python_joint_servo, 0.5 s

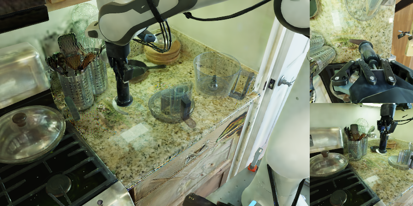R joints 19 -1 1 -121 -1 121 -66, 511 183 254, 1 -2 -100, -100 7 -1, 41. Camera -137 531 797, 60 -45 -66, -60 -80 0
arm.servo_j([0.328, -0.014, 0.024, -2.109, -0.026, 2.113, -1.144])
arm.gripper.move(0.041)

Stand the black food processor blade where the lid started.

arm.servo_j([0.326, 0.162, 0.030, -2.096, 0.005, 2.253, -1.140])
arm.gripper.move(0.002)
